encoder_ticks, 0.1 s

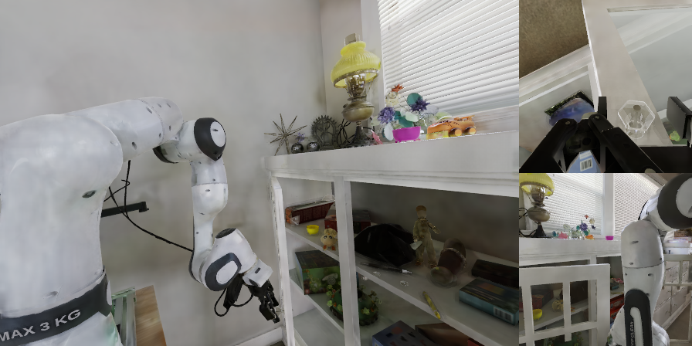R joints 38 68 -5 -121 31 209 44, 483 163 -541, 40 -10 -91, 56 82 15, 60. Camera 108 -422 -7, 52 85 -7, 85 -53 -9
2479,2817,1990,668,2401,4428,2543,60

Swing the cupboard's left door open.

2485,2795,1993,642,2406,4433,2544,60
